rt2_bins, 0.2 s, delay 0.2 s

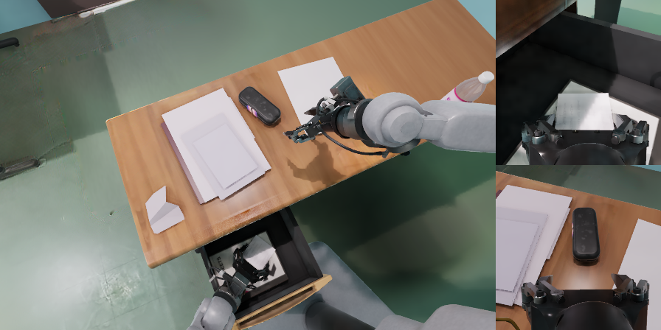R 529 -270 366, 59 3 -81, 5 -100 -1, 88. L 349 21 36, 12 -69 -71, -98 -18 1, 87. Camera 358 78 1024, 24 -24 -94, -68 -73 1

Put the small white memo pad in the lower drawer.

0 128 128 128 128 128 128 0 128 128 129 128 128 128 0
